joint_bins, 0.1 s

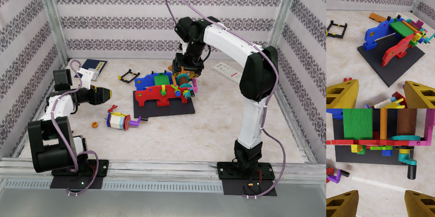R joints 37 97 100 -74 -2 30, 295 -76 219, 23 22 -95, 14 -97 -19, 49. L joints 14 44 25 -17 52 12, 250 233 166, 68 -63 -38, -56 -78 28, 47. Camera -534 -14 820, 73 2 -69, 2 -100 0

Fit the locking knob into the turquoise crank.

129 128 128 128 129 128 136 122 123 128 124 115 114 133
